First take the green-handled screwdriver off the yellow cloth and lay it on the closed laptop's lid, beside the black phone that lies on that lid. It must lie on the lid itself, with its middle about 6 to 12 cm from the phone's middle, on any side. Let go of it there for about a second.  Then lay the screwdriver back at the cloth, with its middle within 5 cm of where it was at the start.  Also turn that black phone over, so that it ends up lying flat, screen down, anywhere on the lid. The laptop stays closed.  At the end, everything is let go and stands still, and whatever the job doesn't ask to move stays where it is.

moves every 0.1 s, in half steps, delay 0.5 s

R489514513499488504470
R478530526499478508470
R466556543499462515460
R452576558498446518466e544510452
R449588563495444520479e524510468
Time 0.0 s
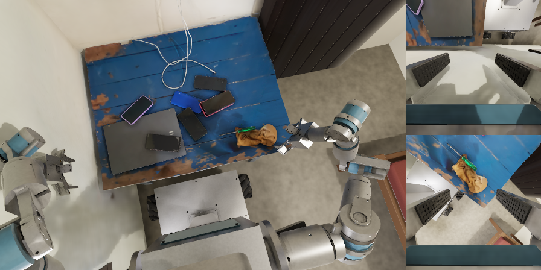C576 R576750308489597520562491578092e628725278 L374739269496600501523502403092e428602232

R447590562495442521494
R443592554497442522500
R441590547497444520500
R454570529497458514500
R468550512497472509500
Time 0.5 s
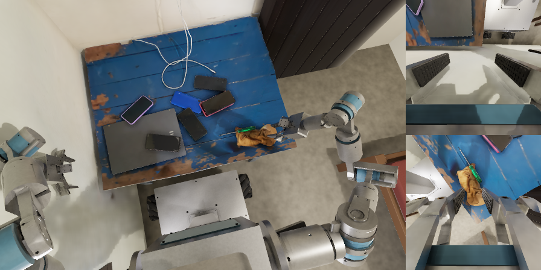C576 R568762319472595513530496595035e634727270 L374739269496600501523502403092e428602232

R484526503498486506500
R494508500
R498504499
hold
hold
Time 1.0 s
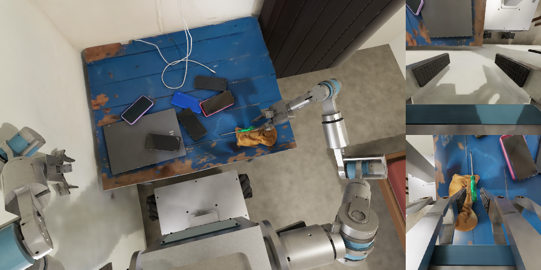C576 R555783330455589492482499598032e629730273 L374739269496600501523502403092e428602232

R489516496
R480534495
R477544494
R477546494499502497500
R483536494
R487524495
R492514497
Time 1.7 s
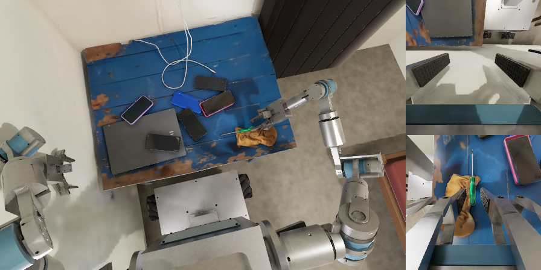C576 R552787331454588490478499598032e626731273 L374739269496600501523502403092e428602232

R494510498
R498506499
hold
hold
hold
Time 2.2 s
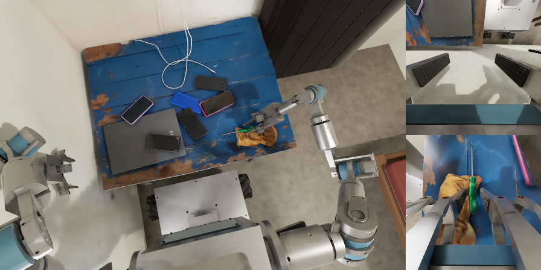C576 R548796330454589490479500598032e624734272 L374739269496600501523502403092e428602232

R500502500500500500493
R501502498500500500493
R501500498500500500486
R500500500500500500486
R500500500500500500487
R500500500500500500490
R500500500500500500493
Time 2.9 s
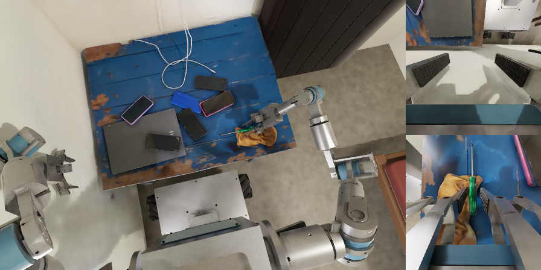C576 R548797329454588490480500598028e623734271 L374739269496600501523502403092e428602232

R500500500500500500493
R491480501
R481462500
R442450503501504503490
R407446506501510503490
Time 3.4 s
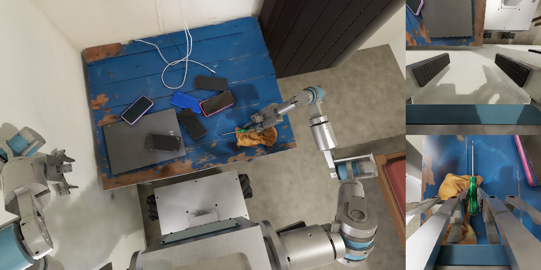C576 R548797329454588490480500598017e623734272 L374739269496600501523502403092e428602232

R388456506501512503490
R380466505501514503490
R378476504500514500490
R375480505502514501490
R373486505501514503490
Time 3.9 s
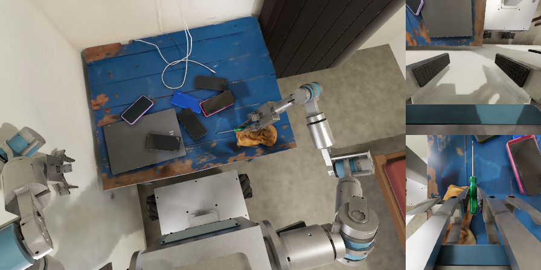C576 R539790329454588492483500599017e619734275 L374739269496600501523502403092e428602232

R375490505501514503490
R375494505501516503490
R374498503501516503490
R374502503501514503490
R373506505501514503490
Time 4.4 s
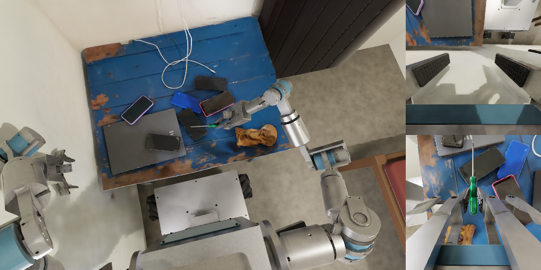C576 R508782331452588498497500600017e599734281 L374739269496600501523502403092e428602232

R378514504501514503490
R379520502500514500490
R411522501500508500490e421480483
R439518500e446488484
R472514501
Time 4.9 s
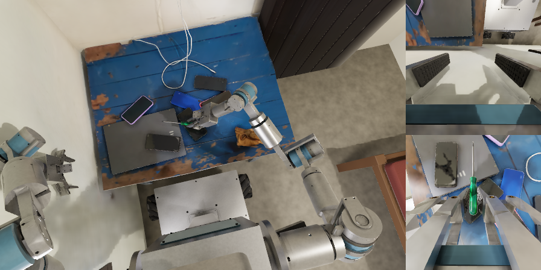C576 R476782333451587506512500599016e577732282 L374739269496600501523502403092e428602232

R490502499
hold
hold
hold
R502512501
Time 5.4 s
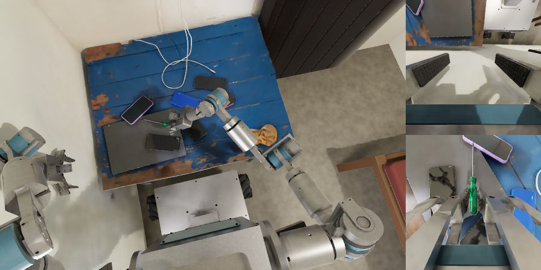C576 R453788333451587510521501598016e558728280 L374739269496600501523502403092e428602232

R502526501
R502526501
R500522500
R500516500
R501510498
R500504500500500500522
R500502500500500500522
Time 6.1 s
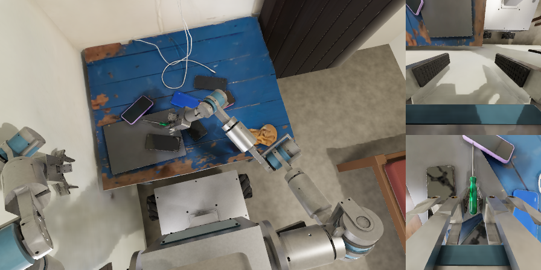C576 R452790334451586510521500598016e558729279 L374739269496600501523502403092e428602232

R500500500500500500518
hold
hold
hold
hold
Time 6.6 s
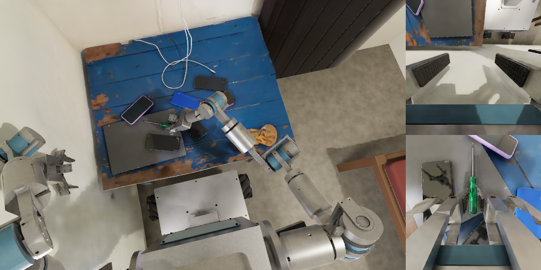C576 R452794334451586510521500598026e558729278 L374739269496600501523502403092e428602232

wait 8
R500498500500500500493
R500496500500500500493
R500496500500500500486
R500498500500500500486
R500500500500500500486
R500500500500500500488
R500500500500500500490
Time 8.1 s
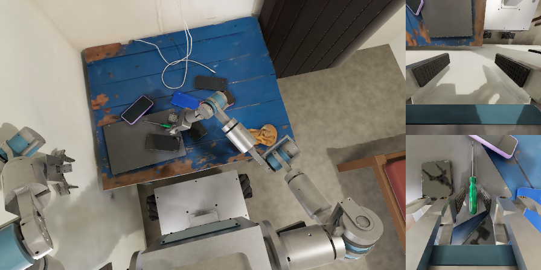C576 R452794334451586510521500598033e558729278 L374739269496600501523502403092e428602232

R500500500500500500493
R500500500500500500493
R513480498
R528458499
R572454500500494500490
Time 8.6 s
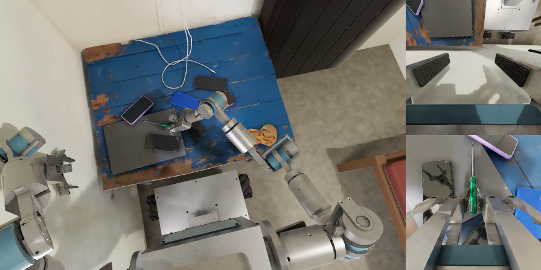C576 R452794334451586510521500598017e558729278 L374739269496600501523502403092e428602232

R609458496501488498490
R630472497499486497490
R633480495499484497490
R637490497501482498490
R635494496500482500490
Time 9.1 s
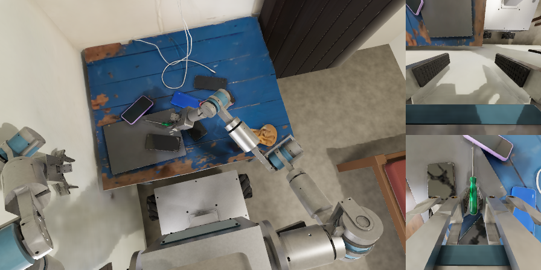C576 R457787333450586510519500598016e562730279 L374739269496600501523502403092e428602232

R637500495499484497490
R635504494499484497490
R635512496501482498490
R635516496501482498490
R633526495499484497490
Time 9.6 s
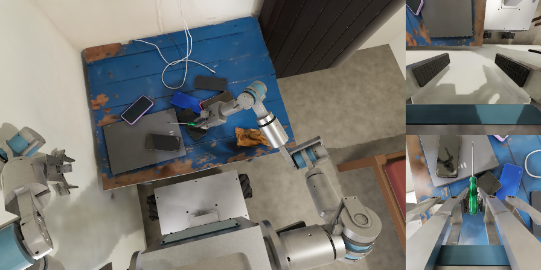C576 R490781332451587503504499600016e585734281 L374739269496600501523502403092e428602232

R632536493498484499490
R606544494498490499490
R582550497
R546542497
R523534500
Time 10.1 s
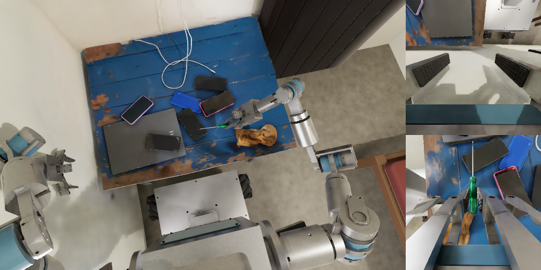C576 R526783330453588495486498599016e609735278 L374739269496600501523502403092e428602232

R508522501
R503514499
R501506498
hold
hold
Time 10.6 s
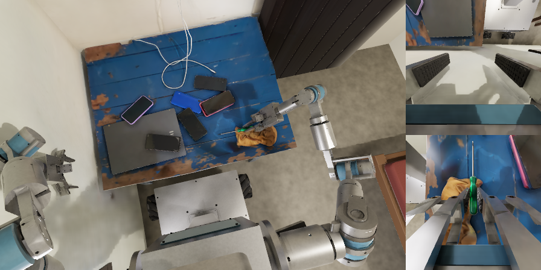C576 R547794329454588491480500598016e622735271 L374739269496600501523502403092e428602232

hold
R500500500500498500518 L519508513
R500500500500498500518 L538516526
R500502500500500500515 L567532544499506496500
L589544561500510494500
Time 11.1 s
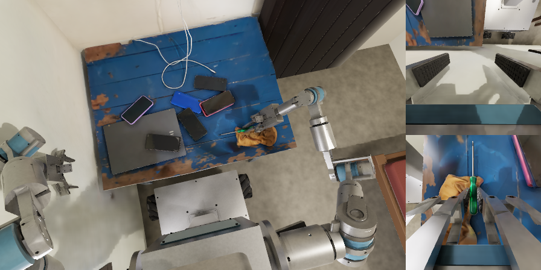C576 R547796329453588491480500598016e622735270 L374739269496600501523502403092e428602232

L597550563499512491500
L597552563499514489500e489526532
R506488502 L597556563500514487500e477526535
R512478502 L597556563500516487500
R525452507 L594562560498516487500
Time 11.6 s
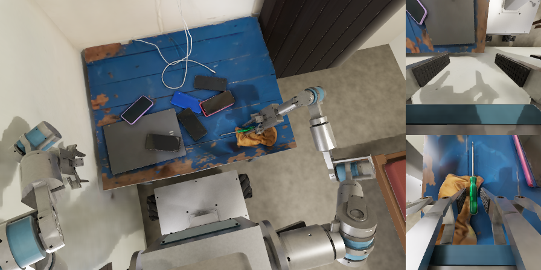C576 R547797329454588491479500598032e622735270 L385743277498600501521502402092e431606235

R535430508 L592566559498514487500
R533436509 L590572557499514489500
R525452507 L589576554499514489500e482566551
R514476503 L584582550500514487500e475576553
R504492501 L576586550500516487500
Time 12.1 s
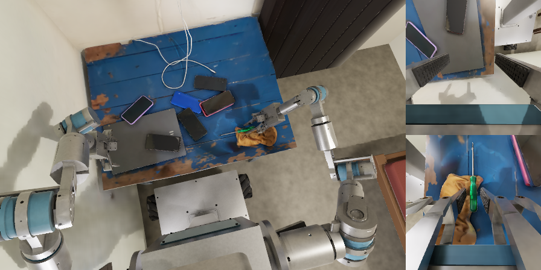C576 R549793329454588490479500598032e623734271 L410757294509600501508500400092e431615244

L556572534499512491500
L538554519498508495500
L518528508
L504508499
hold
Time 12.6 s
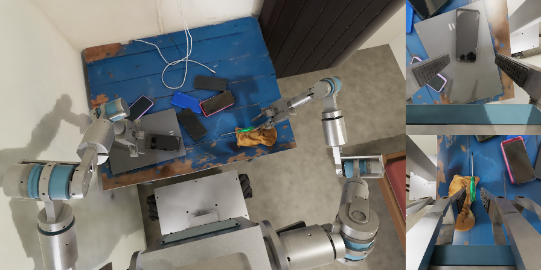C576 R555781331454588491479499598032e626730274 L433777310520598499495500400092e428632256

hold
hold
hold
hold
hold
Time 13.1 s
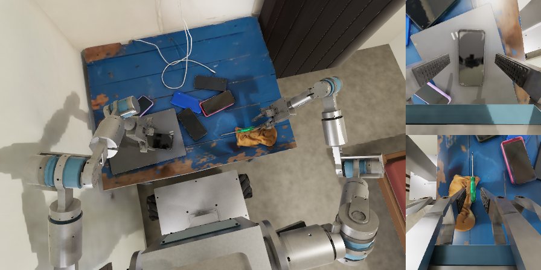C576 R555781331454588491479499598032e626730274 L440785314523597498490500401092e428643262

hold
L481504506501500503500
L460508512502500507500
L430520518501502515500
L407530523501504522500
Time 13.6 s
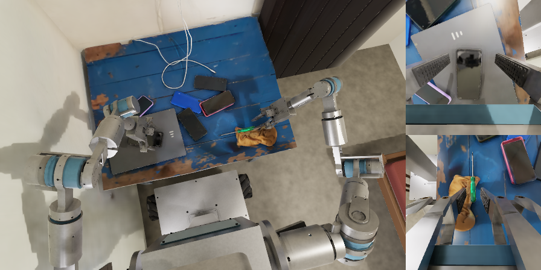C576 R555781331454588491479499598032e626730274 L440785314523597498490500401092e428643262

L431540516501502515500
L461546510502500507500
L482538504
L494528500e509530505
L500518500e512524502
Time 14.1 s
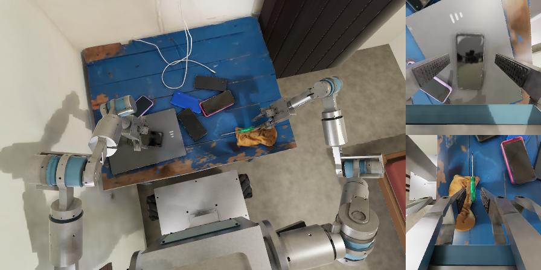C576 R555781331454588491479499598032e626730274 L429788317515599498489500401092e427646263

L503512499
L502506501
hold
hold
hold
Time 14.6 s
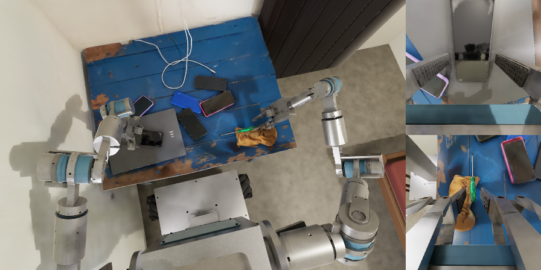C576 R555781331454588491479499598032e626730274 L421797319510600499489500401092e427654265

hold
L500500500498500499492
L500500500500500500492
L501500498500500500484
L500500500500500500484
L500500500500500500484
L500500500500500500485
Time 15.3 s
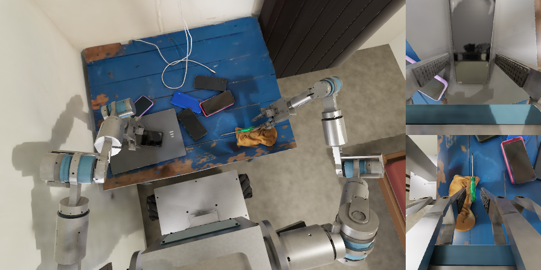C576 R555781331454588491479499598032e626730274 L421798319510599499488500401092e428656265

L500500500500500500492
L500500500500500500492
R492490499489506507509 L504478499500500500492
R482480496477512511509 L509458499
R467462493461522522514 L534426501491482495490
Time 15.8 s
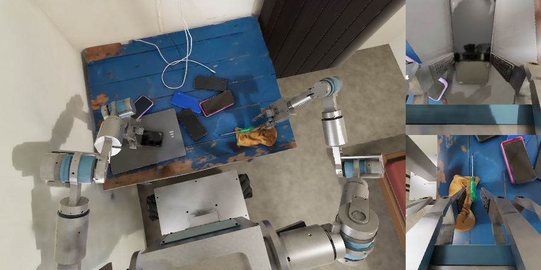C576 R555781331454588491479499598032e626730274 L421798319510600499488500401075e428656265

R456450491449530531510 L557404501481464489490
R453444490444532533515 L573400502474454484490
R451442489441532535510 L581406498470444483490
R450442491441534535514 L585412498468442483490
R450444491443534535510 L589414499469442481490
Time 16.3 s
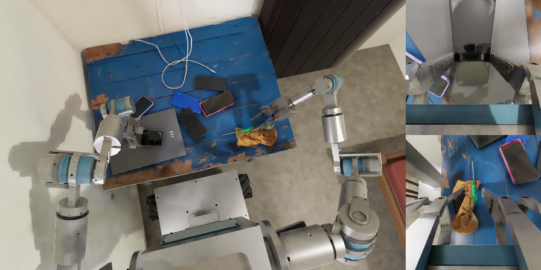C576 R553778330447583483486511598040e624730276 L423792318511599497492498400075e429653264

R453446490443532535515 L592418496469442481490
R453444490441532535511 L596418499469442481490
R453444490443534535515 L596420499469444481490
R455446491443534535510 L597420500469442481490
R455450491441532535514 L597420500468442483490
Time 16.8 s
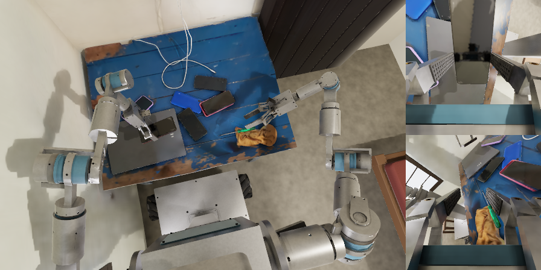C576 R541763328418548469504559581059e616731279 L444767318530594482538471412075e426652265

R456448493444534533510 L599420502468442483490e483436481
R455448491444534533513 L601422503469440481490e483424475
R456448491443534535508 L599420502471440481490
R456450491441534535506 L598422504470442483490
R456450491441534535500 L597424506470442483490
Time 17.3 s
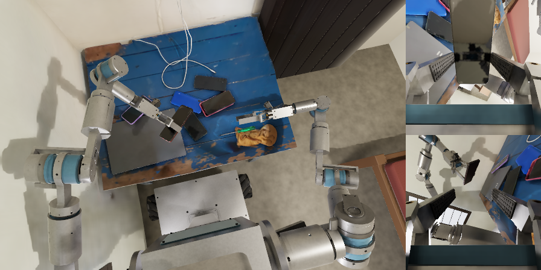C576 R528748326401504484498593536079e609743263 L469746318556580479569441458075e423648264

R458450492444534533500 L575442503479456486490e492440463
R458450492444534533500 L552458501486470491490e480456472
R468462493457528525500 L523480502493486495490
R478476497469520517500 L506492500
R490490499484508509500
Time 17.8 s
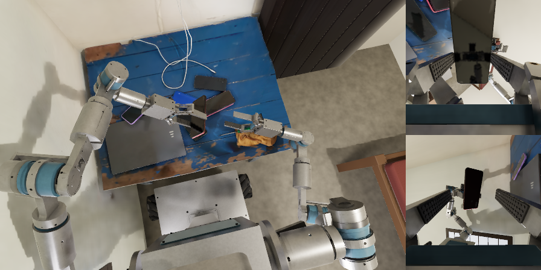C576 R516734324406474521471595488091e594754229 L495726318576565495564426519075e422630257

R496498499e506498489 Le489498501
Re513502498 Le489498501
hold
hold
hold
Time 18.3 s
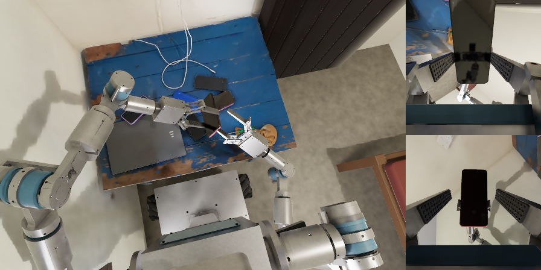C576 R508724323421469553446576464091e574749198 L505719318580561503555425537075e421622252

hold
hold
hold
R487496508
R473492518499502497500
R465488522
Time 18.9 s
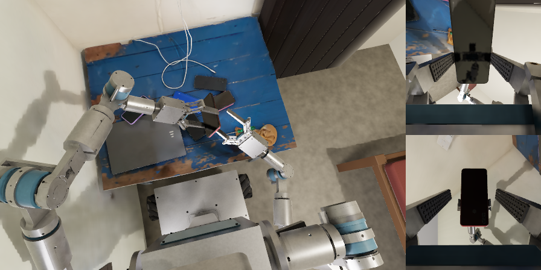C576 R508723323422469554445575463091e574749197 L505719318579561503555425537075e420622252

R465488522e509508518
R473490516e519510517
R483494511
R489494507
R492496506
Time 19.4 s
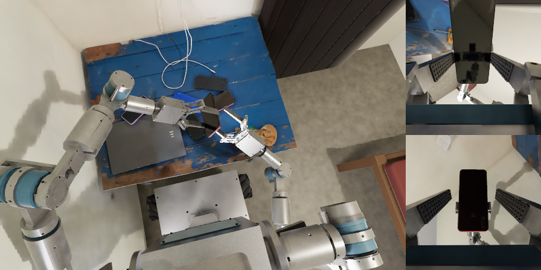C576 R504723325422470555446575463091e573749199 L505719318579561503555425537075e420622252

R497498503498500499492e513504505
R500500500498500499492e515504501
R500500500500500500484
R500500500500500500484
R500500500500500500484
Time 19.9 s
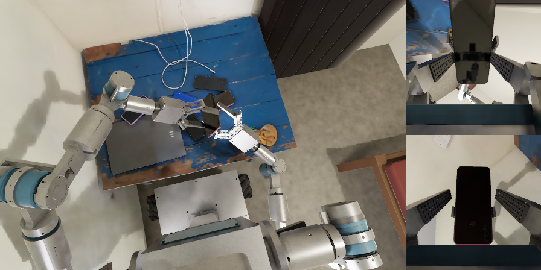C576 R499720329422470555446576464091e574750202 L505719318579561503555425537075e420622252

R500500500500500500484
R500500500500500500492
R500500500500500500492
R500500500500500500492
hold
